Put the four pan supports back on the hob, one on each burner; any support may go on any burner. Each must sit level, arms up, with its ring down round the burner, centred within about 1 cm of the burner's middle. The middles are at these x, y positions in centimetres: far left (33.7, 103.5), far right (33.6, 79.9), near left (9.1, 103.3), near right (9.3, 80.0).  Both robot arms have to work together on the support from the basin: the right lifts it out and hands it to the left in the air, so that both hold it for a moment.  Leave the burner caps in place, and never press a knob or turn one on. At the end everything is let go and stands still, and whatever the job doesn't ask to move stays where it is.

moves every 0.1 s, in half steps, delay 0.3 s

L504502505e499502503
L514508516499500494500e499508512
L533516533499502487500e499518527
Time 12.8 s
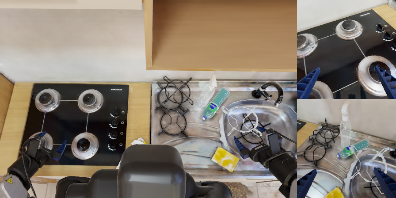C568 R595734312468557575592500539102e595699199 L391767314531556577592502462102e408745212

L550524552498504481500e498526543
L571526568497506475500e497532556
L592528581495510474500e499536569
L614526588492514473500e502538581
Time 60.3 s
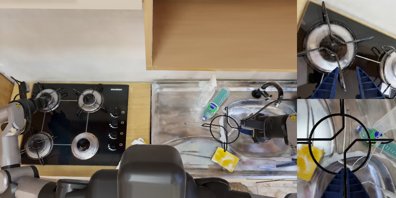C568 R595763325455587518513487598005e617697249 L366782363513585551590469530033e378725266

R374508528503480501496e490514560
R375504520502478499496e488508561
R382500513504478498496e486504560
R391496507504478498496e486500555
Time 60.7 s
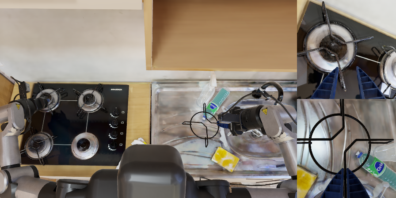C568 R572767332452587512501487599005e616700260 L366782363513585551590469530033e378725266

R402494499504480498496e486496551
R419494496505482497496e487492543
R435496493505486497496e487490535
R453498493503490497496e490492527
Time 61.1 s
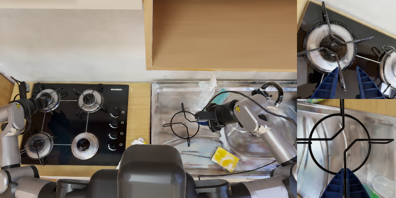C568 R550767333452587507488486598005e614701270 L366782363513585551590469530033e378725266

R471498496501492497496e493496519
R486498498e497498508
R496500500
hold
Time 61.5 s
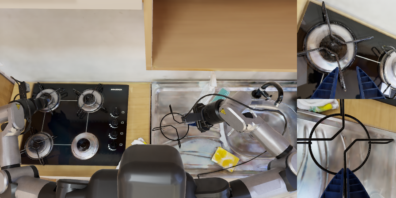C568 R541766332453588505480484597005e612699276 L366782363513585551590469530033e378725266

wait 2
L513498505501504502500e500502500
L550494519503514503500e505504506
L603488536506530504500e510510517
L656482547511544506500e517514527
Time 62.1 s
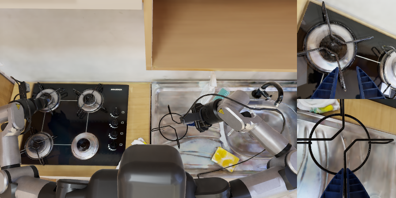C568 R540766332453588504479484596005e611699277 L367782363513585551591469529033e379726267

L704474545514558507500e521514536
L743466529517568508500e525514544
L769456505520574506500e529512548
L783450473522580505500e534512550
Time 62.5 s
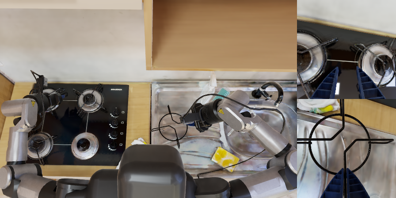C568 R540766332453588505479484596005e611699277 L396779371524583551596472499033e382727272

L778446435525582506500e536508554
L764444400526584503500e537506551
L737448370525582502500e538502549
L700454352522574501500e536500545
